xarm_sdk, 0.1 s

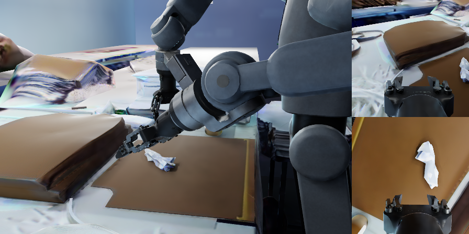R 441 -9 95, 5 -12 -99, 85 53 -2, 66. L 398 369 146, 75 -29 -59, -37 -93 -2, 66. Camera 101 989 398, 29 -92 -25, -95 -30 -1
right.set_servo_cartesian([441.2, -9.0, 95.5, -178.8, 7.4, 122.4])
right.set_gripper_position(544)
left.set_servo_cartesian([398.1, 369.4, 145.7, -178.5, -54.1, -23.0])
left.set_gripper_position(542)

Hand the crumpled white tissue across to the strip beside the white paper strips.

right.set_servo_cartesian([439.7, 16.6, 94.3, -179.2, 6.6, 127.5])
right.set_gripper_position(543)
left.set_servo_cartesian([396.8, 365.0, 152.6, -178.0, -53.8, -25.9])
left.set_gripper_position(605)
